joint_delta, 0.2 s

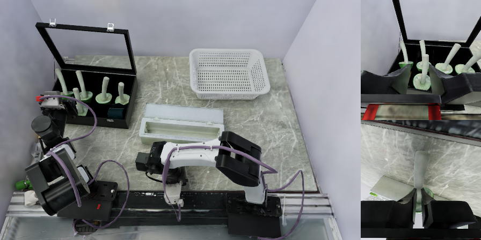R joints 80 112 75 -70 11 -106, 115 -28 52, 15 -31 -94, -12 94 -33, 9. L joints 39 61 8 56 31 0, 295 431 179, 99 15 4, 15 -99 -3, 44. Camera -191 -28 939, 50 2 -87, 8 -100 2

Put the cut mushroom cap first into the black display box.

R500514495516499500493 L515433508381520501501
